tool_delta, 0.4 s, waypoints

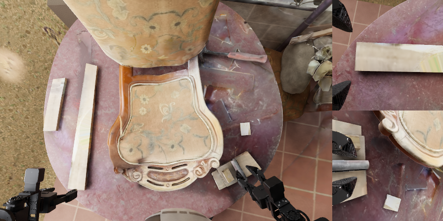R 281 809 -115, -25 83 49, 90 1 43, 39. L -478 789 -197, 0 100 8, 100 1 -3, 92. Camera 890, -6 98 18, 100 6 0

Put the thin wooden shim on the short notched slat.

R585615589474494537524 L500500500500500500500
